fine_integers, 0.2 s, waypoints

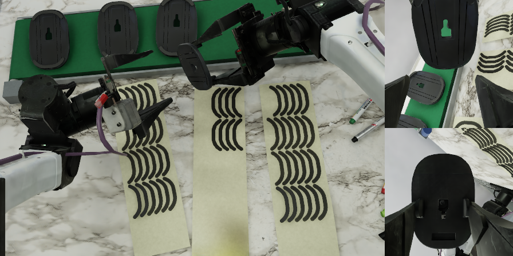R 407 53 172, 7 79 -61, -72 -39 -58, 64. L 381 144 158, 44 -90 -3, -73 -34 -60, 86. Camera 4 0 852, 38 10 -92, 4 -99 -9
40709,5276,17186,-20566,9174,3672,6446,38122,14394,15834,13037,-15780,19334,8615

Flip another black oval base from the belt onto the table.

39285,5662,20027,-20094,8775,4173,5064,38220,13669,16507,13006,-15673,19543,8740
